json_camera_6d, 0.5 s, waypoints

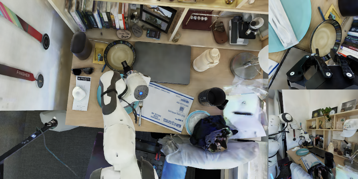R -48 -125 1166, -24 -40 88, -41 -78 -47, 38. Camera 1285, 0 -9 -100
{"arm": {"position": [-0.048, -0.125, 1.166], "rotation": [-0.879, 0.476, -0.020, -0.412, -0.782, -0.467], "gripper": 0.038}}

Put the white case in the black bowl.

{"arm": {"position": [-0.050, -0.106, 1.178], "rotation": [-0.874, 0.483, -0.042, -0.423, -0.801, -0.424], "gripper": 0.038}}
